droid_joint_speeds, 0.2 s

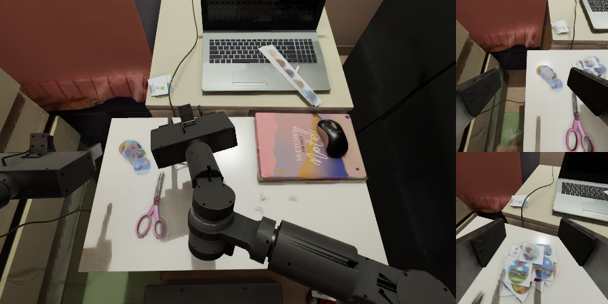R joints 166 -113 -2 43 24 -53 -108, 624 46 124, 80 25 -54, 30 -96 0, 66. L joints -126 -90 142 -119 6 115 -50, 516 263 164, 67 1 -74, 2 -100 0, 86. Camera 313 -39 599, 41 -3 -91, -2 -100 2

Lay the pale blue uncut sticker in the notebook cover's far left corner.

[0.00, 0.01, 0.00, 0.02, 0.00, 0.01, 0.00, 0.16, 0.00, 0.00, 0.00, 0.00, 0.00, 0.00, 0.00, 0.00]
